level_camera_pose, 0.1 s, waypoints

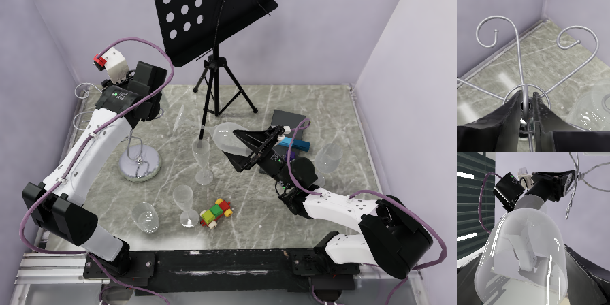R 24 633 422, -73 -34 60, -38 92 6, 76. L -289 618 543, -71 32 63, 67 0 75, 15. Camera 966, 2 85 52, 100 -2 0
R506658356427466560462592506076 L428655386429532563567500575015

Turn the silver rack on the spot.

R506658355427466560462592507057 L426656385429534562566502575000
